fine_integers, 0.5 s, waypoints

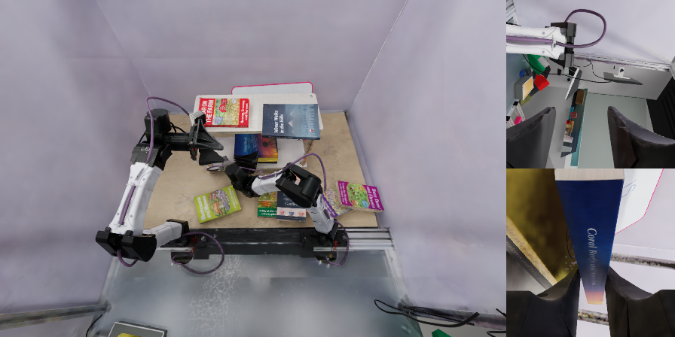R 363 -7 125, 97 -17 -18, 18 -2 98, 22. L 175 101 430, 2 -100 -10, 10 -9 99, 54. Camera -176 -3 952, 49 1 -87, 0 -100 -1
36276,-727,12490,14153,12059,9940,2240,17541,10068,43050,16639,963,-597,5352

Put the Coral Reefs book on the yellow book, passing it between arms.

36703,-627,12440,15044,13141,9164,3523,18869,11756,42074,17116,2494,893,5448
